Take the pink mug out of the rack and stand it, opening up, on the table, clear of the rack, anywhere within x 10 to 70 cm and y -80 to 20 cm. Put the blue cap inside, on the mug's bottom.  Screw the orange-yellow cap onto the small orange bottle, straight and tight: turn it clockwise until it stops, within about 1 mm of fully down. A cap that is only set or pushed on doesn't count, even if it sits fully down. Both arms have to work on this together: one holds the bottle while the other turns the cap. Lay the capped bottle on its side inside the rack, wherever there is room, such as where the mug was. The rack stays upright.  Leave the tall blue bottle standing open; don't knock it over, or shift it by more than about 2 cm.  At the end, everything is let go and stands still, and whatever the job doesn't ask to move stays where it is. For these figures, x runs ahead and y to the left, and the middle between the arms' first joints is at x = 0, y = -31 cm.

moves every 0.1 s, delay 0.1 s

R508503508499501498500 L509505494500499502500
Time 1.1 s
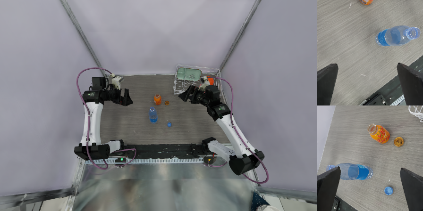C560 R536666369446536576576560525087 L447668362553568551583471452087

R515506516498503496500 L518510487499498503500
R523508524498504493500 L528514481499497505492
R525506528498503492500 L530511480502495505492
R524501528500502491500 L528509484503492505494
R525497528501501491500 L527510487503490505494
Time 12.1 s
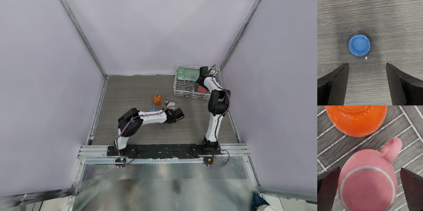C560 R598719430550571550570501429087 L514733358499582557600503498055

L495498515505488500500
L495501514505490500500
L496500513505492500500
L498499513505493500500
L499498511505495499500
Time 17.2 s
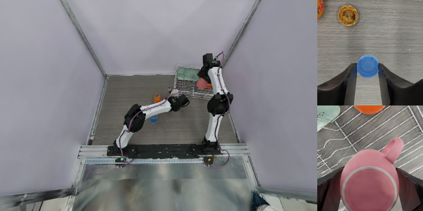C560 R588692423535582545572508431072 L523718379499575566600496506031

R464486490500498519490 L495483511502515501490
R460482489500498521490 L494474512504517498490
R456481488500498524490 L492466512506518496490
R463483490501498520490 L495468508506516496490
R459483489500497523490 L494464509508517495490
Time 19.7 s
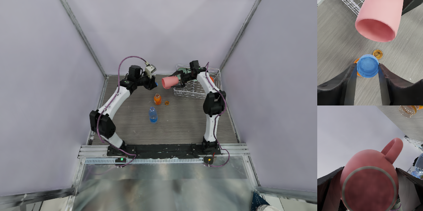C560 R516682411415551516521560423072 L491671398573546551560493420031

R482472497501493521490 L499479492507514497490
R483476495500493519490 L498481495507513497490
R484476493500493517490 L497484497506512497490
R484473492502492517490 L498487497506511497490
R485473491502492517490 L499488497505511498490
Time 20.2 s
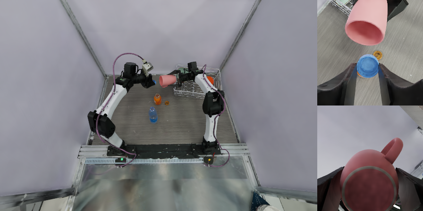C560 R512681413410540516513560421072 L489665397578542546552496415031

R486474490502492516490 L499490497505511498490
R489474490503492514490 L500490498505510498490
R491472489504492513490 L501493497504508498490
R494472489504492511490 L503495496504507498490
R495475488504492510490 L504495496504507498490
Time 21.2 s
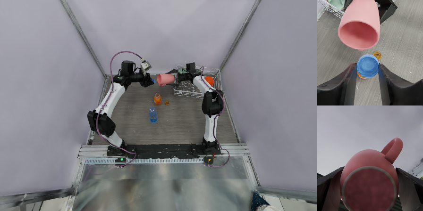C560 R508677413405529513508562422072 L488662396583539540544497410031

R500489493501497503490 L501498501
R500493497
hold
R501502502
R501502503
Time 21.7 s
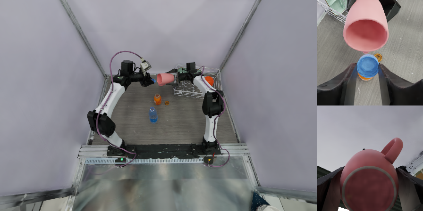C560 R507673410403524509509564423072 L488662397584538540543499410031

R501502503
R500502502
R500502502
R501501503
R500501503
R500501503
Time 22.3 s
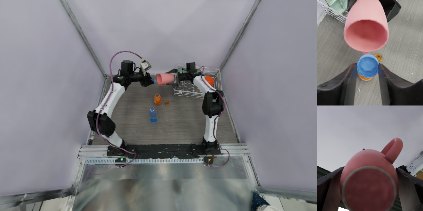C560 R507673410404525509509563423072 L488661397584538540543499410031

R500503503
R501504502
R500504502
R500504502 L510499506499500501490
R500504502 L520497511
R500504502 L520496512
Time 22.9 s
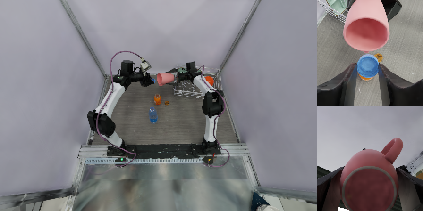C560 R507673411404525509509563423072 L489661397583538540543500410031

R500504501 L523500512
R500503501 L519503510497500500490
R500503501 L518502511
R500503501 L517500510
R500503501 L514501508
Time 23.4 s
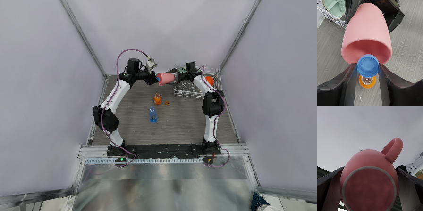C560 R507673411404525510509563423072 L496663401584540538542499409031

R500503500 L512500507
R500503500 L511499507
R500503501 L511499507
R500503501 L511500508
R500502501 L511501508
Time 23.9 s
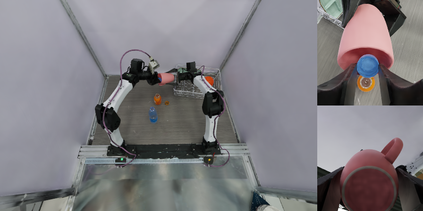C560 R507673411404525510509563423072 L499666402583541538542498409031

R500502500 L509501507
R500502500 L507499506
R500502500 L506498504
R500502500 L505498504
R500502500 L505498503
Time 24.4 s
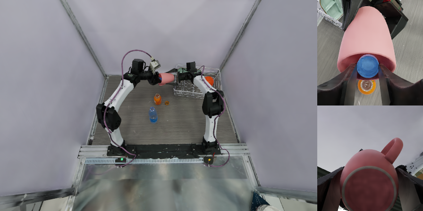C560 R507673411404525510509563423072 L501666403583540538542499409031

R500502500 L505498503
R500502500 L504498503
R500502500 L503497503
R500502500 L501495502
L500494501
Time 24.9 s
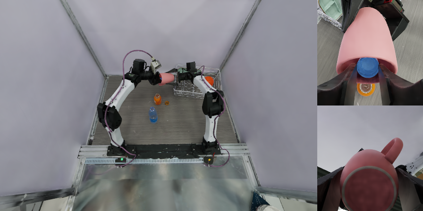C560 R507673411404525510509563423072 L502667404583540538542497410031

L500496500
L500498499
hold
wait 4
L500500499500500501514
L500499499500500501508
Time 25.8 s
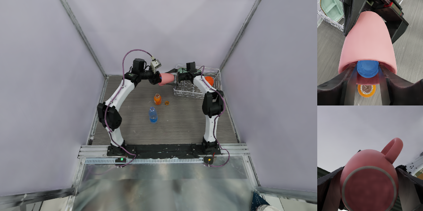C560 R507674411404525510509563423072 L502666404584539538543498410031

L499499499500500501507
hold
hold
hold
hold
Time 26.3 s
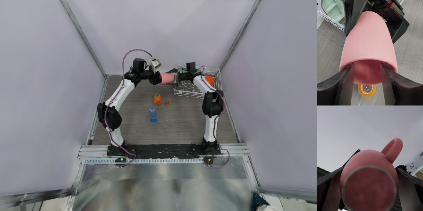C560 R507674411404525510509563423072 L502666404583540539543498410038

hold
hold
L494498497
L489496495
L485494493
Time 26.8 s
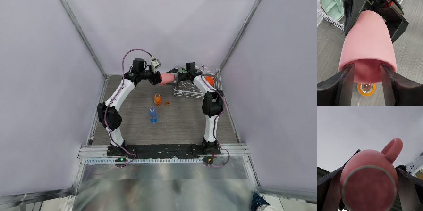C560 R507674411404525510509563423072 L502666404583540539543498410038

L486492492
L484490492503500495516
L485490492505500491516
L486493492505500488512
L491493495504501489500
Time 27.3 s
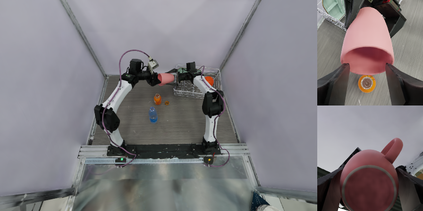C560 R507674411404525510509563423072 L498665402584538539543499410053

L494491498507501485518
L495490499509501481518
L493491497509500478528
L494484499511500477516
L496480500510500482511
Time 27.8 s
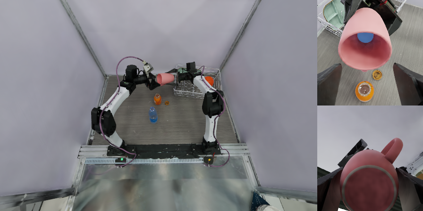C560 R507674411404525510509563423072 L496666400589521541542496410081

L497479499509500487500
L496483498506500492500
L495490497503500495500
L494497497500499497500
L494502498
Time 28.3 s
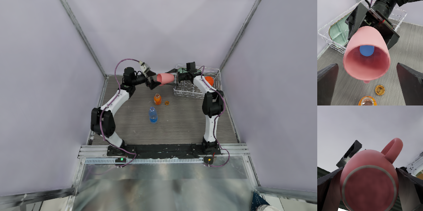C560 R507674411404525510509563423072 L497660401591506541541500409086

L494503499
L496501499
hold
hold
hold
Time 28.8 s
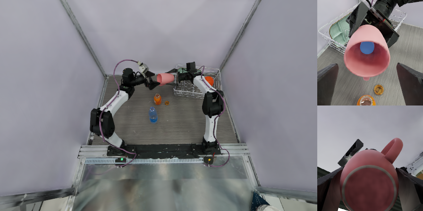C560 R507674411404525510509563423072 L495660400591505542542498409086

hold
L500502501
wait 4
L508507505
L516512510
L524516514
L529518517
L529515517
L520503515503498500500
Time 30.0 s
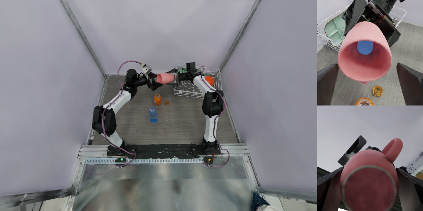C560 R507674411404525510509563423072 L500666402591508541541496409086

L516494514505498499500
L515491514506498498500
L516493514505499498500
L517497513504500499500
L516498512
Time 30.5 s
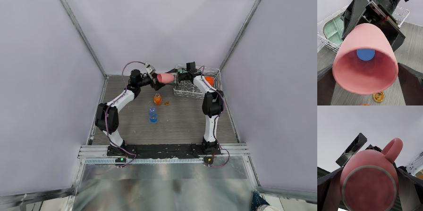C560 R507674411404525510509563423072 L504668404591507542542497409086

L515496511503499499500
L515495511503499499500
L514495510503499499500
L512495509503500499500
L509495508503500499500
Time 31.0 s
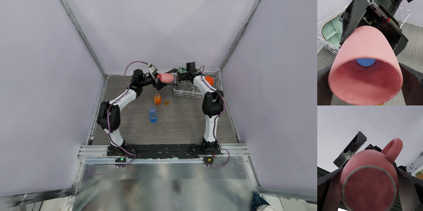C560 R507674411404525510509563423072 L507670406590508542542497409086

L508495507503500499500
L508494507503500499500
L508494507503500499500
L507495506
L504497503
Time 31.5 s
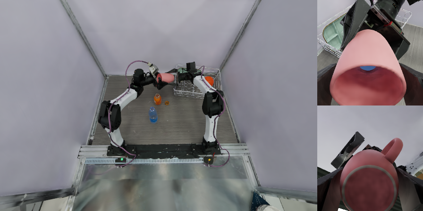C560 R507674411404525510509563423072 L509669407591506542542498409086

L501499502
hold
hold
hold
hold
L500500500500500500460
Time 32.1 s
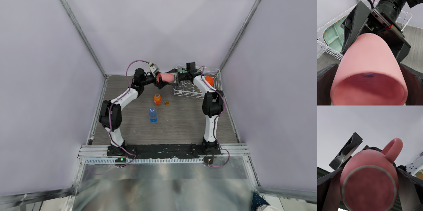C560 R507674411404525510509563423072 L510668408591506542542498409086

L500500500500500500460
L500500500500500500460
L499500501500499500460
L499500501500499500460
hold
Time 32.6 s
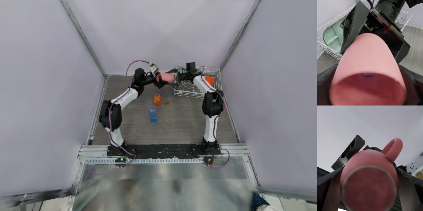C560 R507674411404525510509563423072 L510668408591506542542498409074

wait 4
R500500500500500500516
R500500500501500500516
R500500500500500500516
L500497498
L501491496503502499490
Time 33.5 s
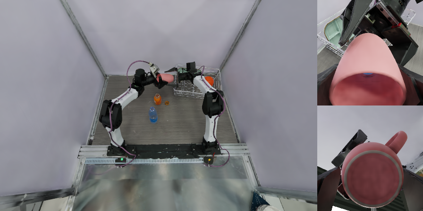C560 R507673411404525510509564423086 L509671409589508544545496411074

L501489495504502498490
L501489495504502498490
R510505505501500499500 L493486492504502498490
R520510509 L485484488503502499490
R523513509508498494500 L471485485501501501490
R522519508513497490500 L459483483500500503490
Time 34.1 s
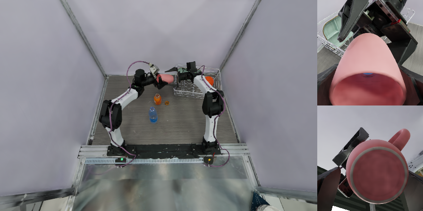C560 R508673411404525509510565425087 L508671408590508543544496410074

R518522505518497486495 L451491484497499507490
R511525498519496483495 L450501486495499510490
R507525497514497485500 L465509488494500509490
R504526497514497485500 L468522489490500511490
R503527498515497484500 L468529491488500513490
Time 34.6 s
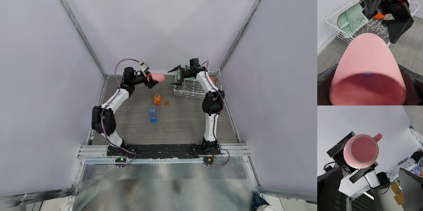C560 R514674413406533512520578441082 L492667406587514547548498412074

R502525499513497486500 L472523491489500512490
R501521499515497485494 L467519492490499513490
R500520498517496484494 L465512494492499513490
R500519498514497486500 L472505494494500511490
R500516497517497485500 L468510495493499512490
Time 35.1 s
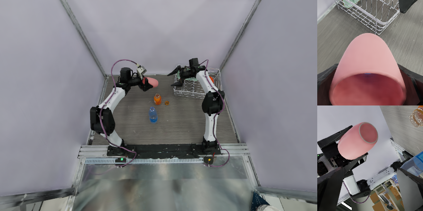C560 R515679412411543515533583455077 L481677405582533547551494414074

R501513497520496484500 L465517495490498513490
R501510497517497486500 L471517495491499511490
R502507494519497485495 L466522496489498513490
R503506493520497484495 L464528496487498514490
R503505494518497486500 L471526495487499512490
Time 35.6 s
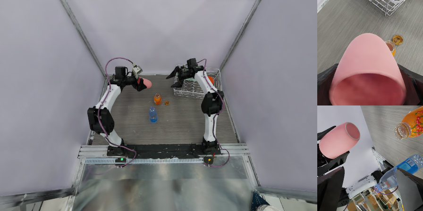C560 R514683411417552520546584471074 L469680406575546548555496417074

R503504497521496486500 L467528494486498512490
R503506498523496485500 L464529493486498513490
R504507498519497487500 L471523493488499511490
R503507498521497486494 L467525493487498512490
R503505500523496485494 L464526491485498513490
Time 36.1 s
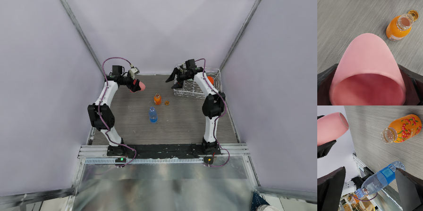C560 R514685408423558526558581489071 L457688407564561546560497420074

R503505501521497487500 L471522491487499510490
R503505501522497486500 L467525490486498511490
R504507502524497485500 L464528488484498512490
R505506502521498486500 L471522489486499510490
R504506502523497486495 L467524489485498511490
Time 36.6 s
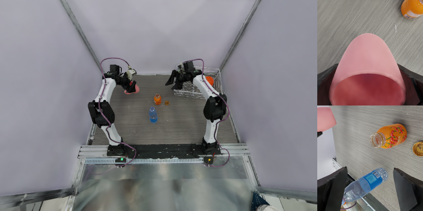C560 R513689406430562534568573507067 L445696408553574542564498423074

R504506504525497485495 L464526487484497512490
R505507504521498487500 L471522486485498510490
R504507504523498486500 L467525486484497511490
R504508505525497485500 L464527484483497512490
R505508504521498487500 L470522485485498510490
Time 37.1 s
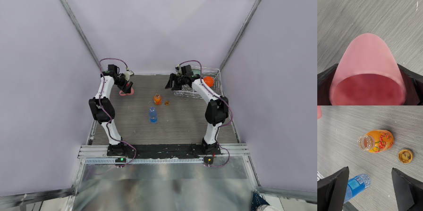C560 R513693404436564542576561524062 L433703409540584537568500426074

R504508504523498487500 L468527485484498510490
R504509506525498486500 L468532483484497510490
R505509505522499487500 L474528483485498509490
R503514504524498486494 L476534483485498508490
R503518505527498486494 L478538483486499507490
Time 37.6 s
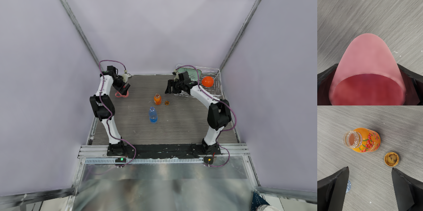C560 R513699400441563550581545538061 L422711409527591530571503429074

R504529501528498485500 L485538483488499505490
R503531502527498486500 L489538483489500503490
R502526507526499488500 L494536481490500501490
R503512512523500491500 L497530482490500500490
R503506513521501493500 L498525482491500499490
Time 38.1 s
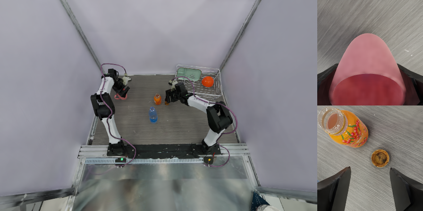C560 R513715395447561559583523551057 L418720409521594528571505430074

R503504512519501494500 L498521482490500499490
R503508508516502494500 L498520481490500499490
R503510506513502494500 L498519480490500499490
R503508506512502495500 L498519479489500499490
R504508507510502495500 L498520478489500499490
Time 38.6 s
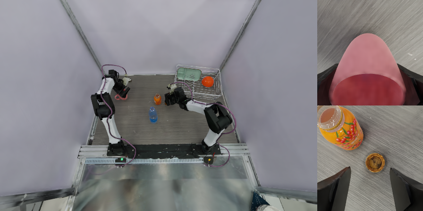C560 R512719395448554566582512555057 L418722410521593529571506430074

R505511505509502495500 L499519478489500499490
R505513504508502495500 L498519478489500499490
R505516503507502495500 L498519477489500499490
R505515503506503495500 L499518478489500499490
R505511504505503495500 L499518478489500499490
